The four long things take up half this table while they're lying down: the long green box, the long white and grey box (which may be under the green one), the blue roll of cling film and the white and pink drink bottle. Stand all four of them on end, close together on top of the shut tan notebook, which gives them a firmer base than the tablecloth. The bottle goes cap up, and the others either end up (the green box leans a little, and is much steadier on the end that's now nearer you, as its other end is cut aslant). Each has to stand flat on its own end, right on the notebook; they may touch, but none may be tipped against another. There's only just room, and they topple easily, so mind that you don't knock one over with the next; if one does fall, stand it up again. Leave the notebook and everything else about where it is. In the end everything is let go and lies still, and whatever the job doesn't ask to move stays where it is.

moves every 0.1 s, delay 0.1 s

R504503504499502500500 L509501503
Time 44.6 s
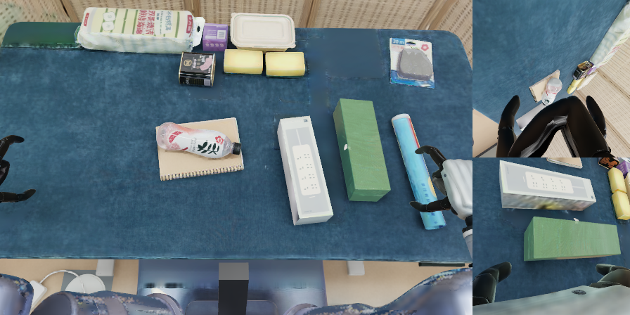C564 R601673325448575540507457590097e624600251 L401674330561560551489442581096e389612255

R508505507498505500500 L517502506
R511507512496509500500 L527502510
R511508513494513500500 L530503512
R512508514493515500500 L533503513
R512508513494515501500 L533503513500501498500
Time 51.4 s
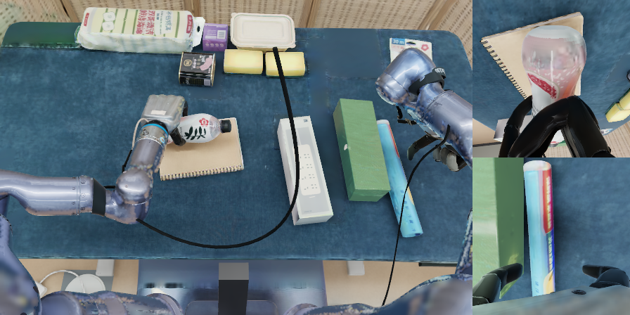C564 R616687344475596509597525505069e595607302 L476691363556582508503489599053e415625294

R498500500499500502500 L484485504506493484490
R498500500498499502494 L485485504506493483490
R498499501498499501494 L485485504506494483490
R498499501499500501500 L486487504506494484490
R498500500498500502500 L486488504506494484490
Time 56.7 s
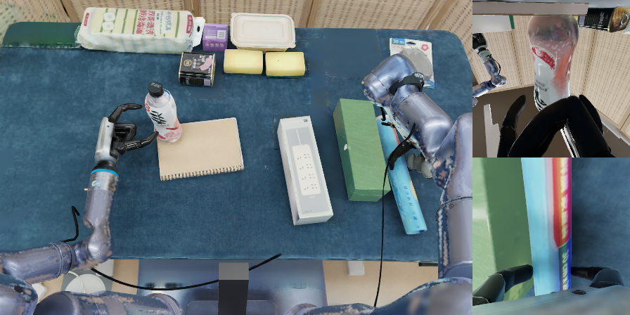C564 R607695344464593499593536504043e585611306 L455681362582475551447499585081e409637269

R501459502 L481487489499499501513
R496461503 L485494491498499501510
R494469503 L491498493498500500506
R488472505502498502490 L493502496
R481472506503496504490 L497505498
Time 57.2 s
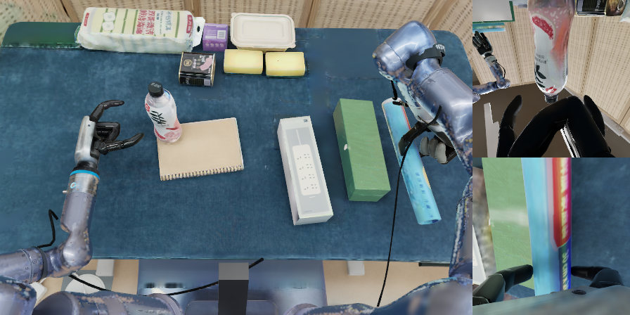C564 R603679346463593499593537506043e590602306 L450676360582475552446498584089e403632266

R485478505503496503490 L499505498
R484482505503496504490 L499505498
R478482506504494506490 L499506498
R473481507506494507490 L499506498
R472483507506495507490 L499505499
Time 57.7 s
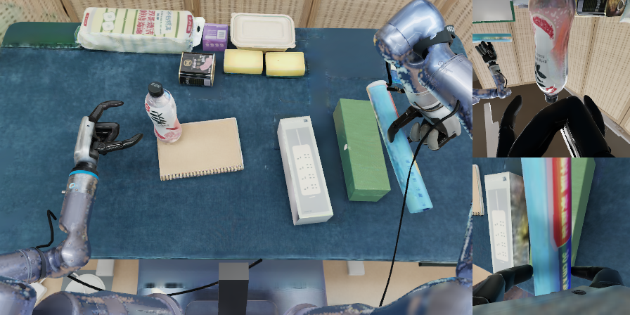C564 R593670349455589502588544516043e593598306 L450677360582475552446499584089e403632266

R470486506505495507490 L499503499
R470487507506495506490
R469488507506495506490
R468489507506495506490
R468490508506495506490e498492502
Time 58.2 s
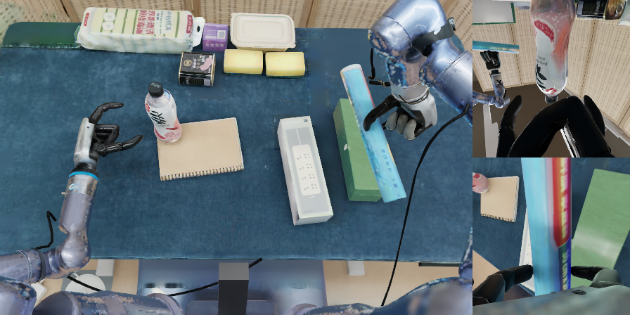C564 R575664352443582507580553529043e593596306 L450678359582476552446499584089e403632266

R467491507506495506490e497492503
R468491508506495505490
R467493507506496505490
R465494508507496506490
R466494507507495506490
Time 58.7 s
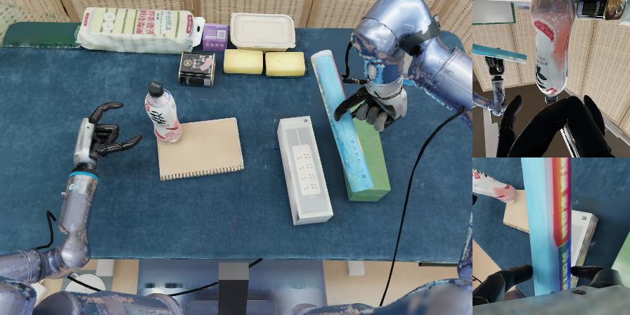C564 R558661356434575511572557540043e591595307 L449678359582476552446499584089e403632266

R467494508507495506490
R466495508507496506490
R466495508508496506490
R466495508508496506490
R466496508509496506490
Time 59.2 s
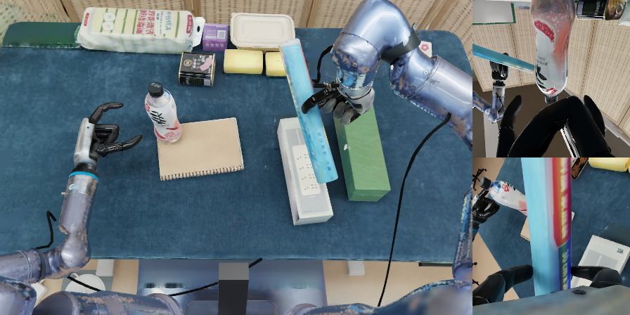C564 R541659359426565516562558552043e588598308 L449678359582476552446499584089e403632266

R465497508509496506490
R465497507509495506490
R466497507509496506490
R466498507510496506490
R466499507511495506490
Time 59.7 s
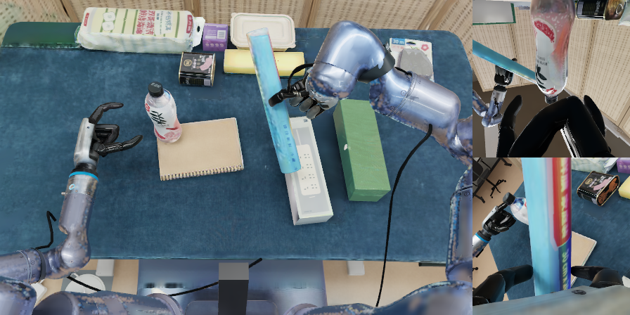C564 R526658363419555520553556563043e584602309 L449678359582476552446499584089e403632266

R465499507512495507490
R466499507512495508490
R466500507513495508490
R467500507514495508490
R467500505515494508490
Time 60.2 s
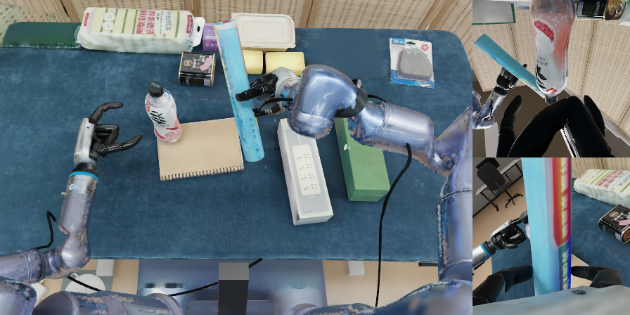C564 R508658366411538524541547579043e581610308 L449678359582476552446499584089e403632266

R469501505516494508490
R482501503510496505490
R485501502511496505490
R483499505514496507490
R485501500510496505490
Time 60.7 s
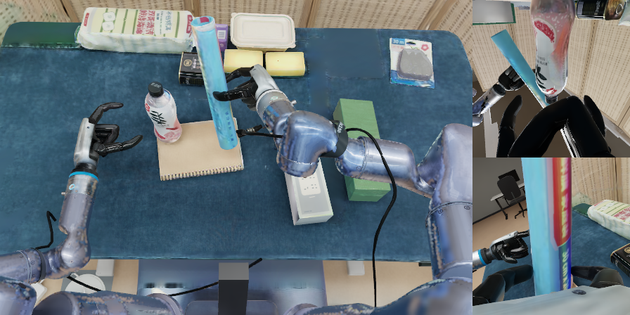C564 R497658369405522523529531590043e581620304 L449678359582476552446499584089e403632266

R489501501510497504490
R490500504512497505490
R490502501511496505490
R492501501511496504490
R493500501511497504490e501509492
